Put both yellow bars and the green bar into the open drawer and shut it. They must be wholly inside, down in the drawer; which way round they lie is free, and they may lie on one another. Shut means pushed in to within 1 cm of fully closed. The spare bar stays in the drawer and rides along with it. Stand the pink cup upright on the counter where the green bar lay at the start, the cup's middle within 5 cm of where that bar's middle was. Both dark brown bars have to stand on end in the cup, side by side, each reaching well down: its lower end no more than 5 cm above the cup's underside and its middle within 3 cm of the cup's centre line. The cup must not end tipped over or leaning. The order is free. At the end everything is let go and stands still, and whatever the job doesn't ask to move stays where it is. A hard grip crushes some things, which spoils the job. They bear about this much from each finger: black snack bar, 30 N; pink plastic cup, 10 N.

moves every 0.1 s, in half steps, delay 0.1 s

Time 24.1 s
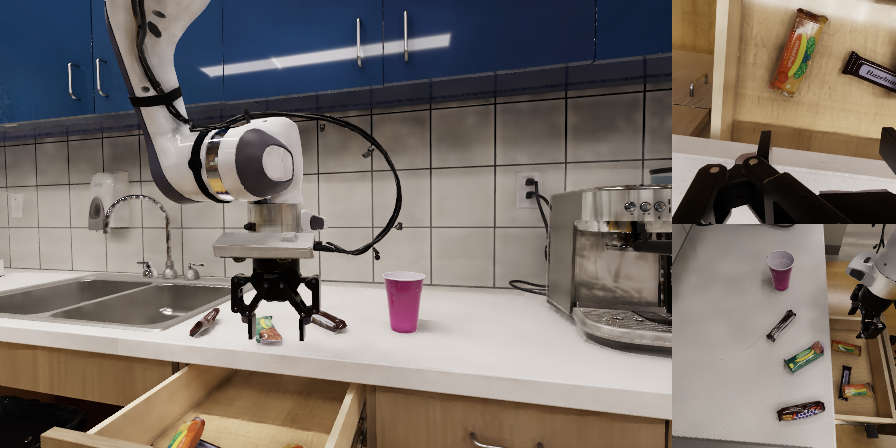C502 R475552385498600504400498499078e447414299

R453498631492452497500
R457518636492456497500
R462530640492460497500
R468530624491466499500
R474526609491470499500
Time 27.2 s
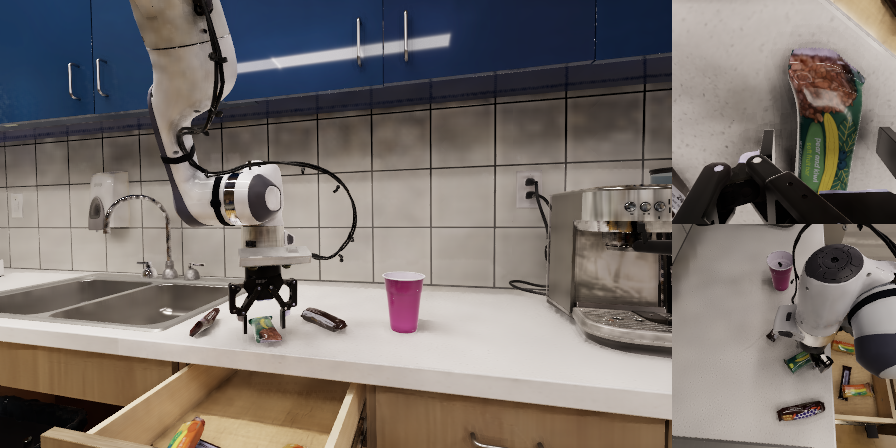C502 R463566420499600497408498460065e447430328

R500504510504498501460
R501504508504498501460
R500506507504498501460
R501482506504498501460
R501458506504498501460
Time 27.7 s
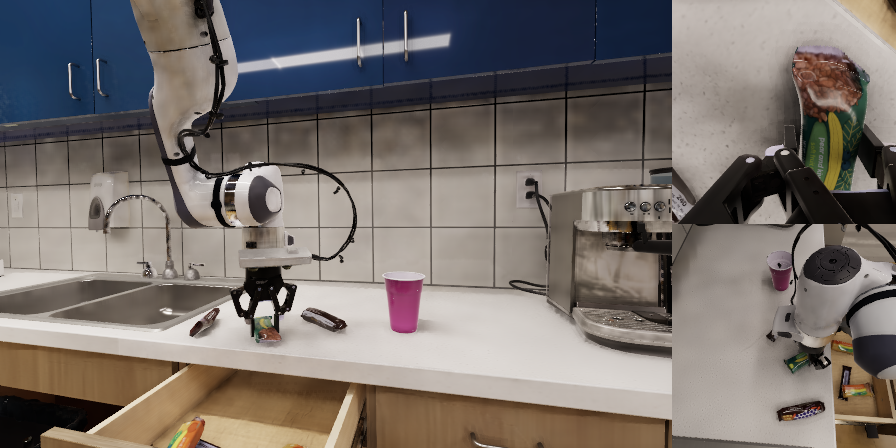C502 R463566421499600498408498460047e447430328

R501436506
R500416500
R499418494
R499430492
R498454489
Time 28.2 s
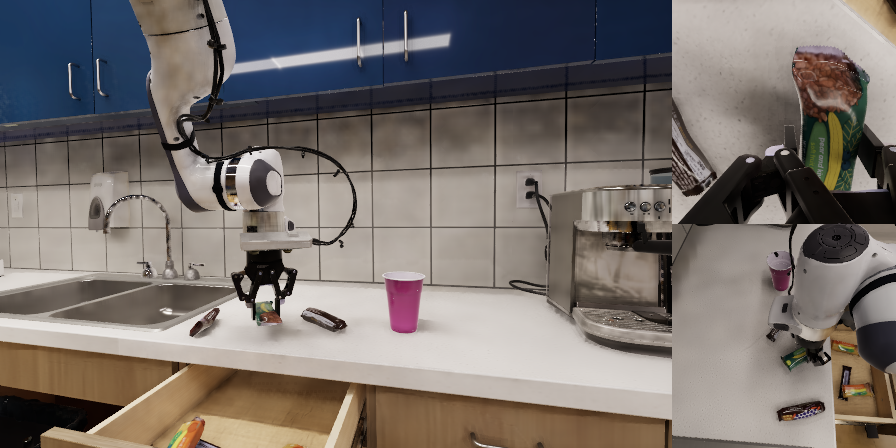C502 R463557423499600499408499460047e447428325

R499474487
R499488487
R499492487
R501492488
R500492490
R500492490
R500492490
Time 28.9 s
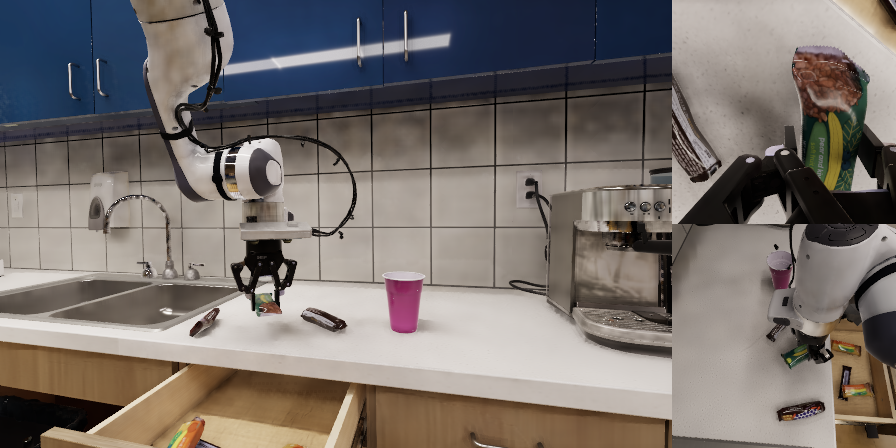C502 R463553423499600499408499460047e447426323

R500494490
R500496493
hold
hold
R498502503
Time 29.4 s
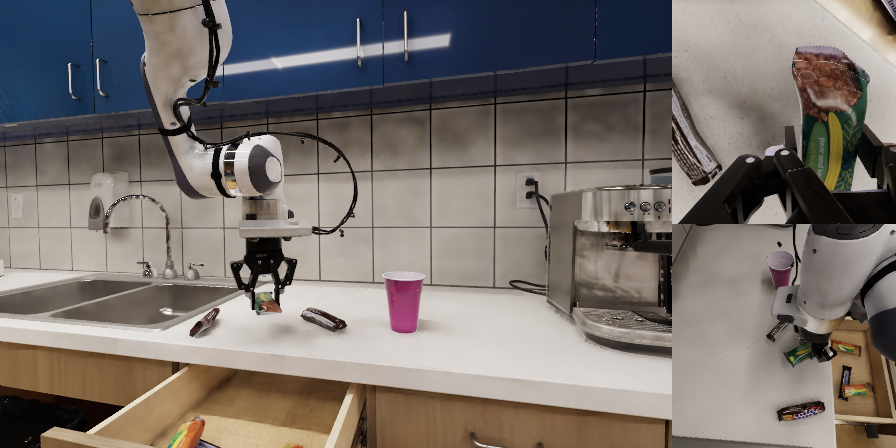C502 R464552421499600499408499460047e447425321

R498502506
R499502504
R501502506
R501502506
R501502506
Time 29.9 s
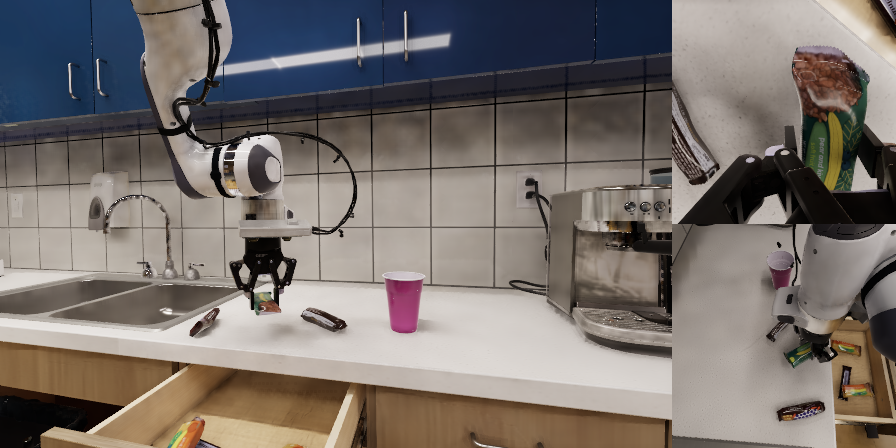C502 R463552421499600499409499459047e447424320

R501502506
R499502504
R494502481502508501490
R488502455502518501490
R478502411500532500490
R467496374500546500490
R459490348503554500490
R453486334503556500490
R454500330503556500490
